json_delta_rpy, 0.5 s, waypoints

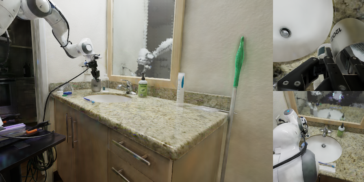R 734 -38 102, 20 -17 -97, 49 87 -6, 24. Camera -289 -828 204, 91 38 -14, 39 -92 3

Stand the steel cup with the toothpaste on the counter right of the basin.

{"arm": {"position": {"x": 3.4, "y": -2.9, "z": -6.0}, "rotation": {"roll": -0.1, "pitch": -0.2, "yaw": 0.0}, "grip": 0.00}}
